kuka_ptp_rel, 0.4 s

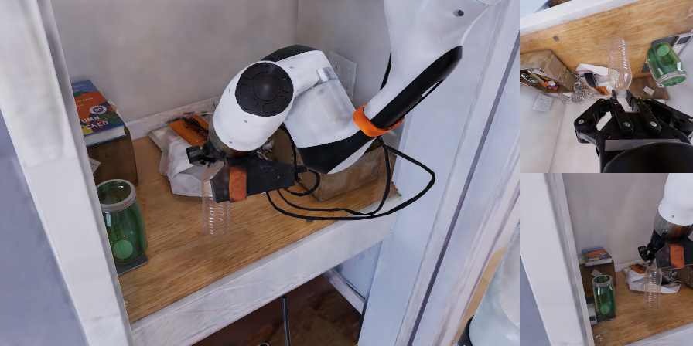R joints 15 -5 1 -144 -79 159 103, 537 143 248, 64 -17 -75, 26 97 1, 28. Camera -81 509 756, 64 -48 -60, -60 -80 0

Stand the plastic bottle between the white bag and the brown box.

PTP_REL {A1 0.07, A2 -0.11, A3 -0.06, A4 -0.08, A5 -0.03, A6 0.01, A7 0.03}
GRIP(0.0)
